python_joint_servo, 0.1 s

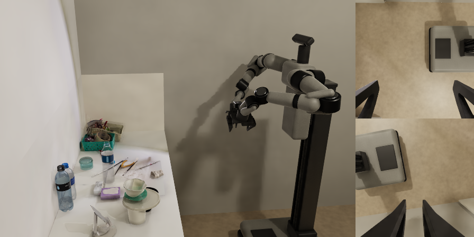R joints -16 82 -42 -150 11 49 -38, 339 -146 183, 6 33 -94, 98 -18 0, 20. L joints -7 82 -4 -147 21 37 -66, 404 152 284, -1 -47 -88, -100 0 1, 89. Torso joints 707. Base. Camera 904 1731 935, -11 -93 -34, -99 12 0
right.servo_j([-0.272, 1.437, -0.737, -2.610, 0.188, 0.847, -0.662])
right.gripper.move(0.020)
left.servo_j([-0.124, 1.438, -0.064, -2.574, 0.372, 0.645, -1.144])
left.gripper.move(0.089)
torso.move(0.707)
base.move(0.000, 0.000, 0.000)

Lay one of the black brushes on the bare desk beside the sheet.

base.move(0.010, 0.001, 0.000)
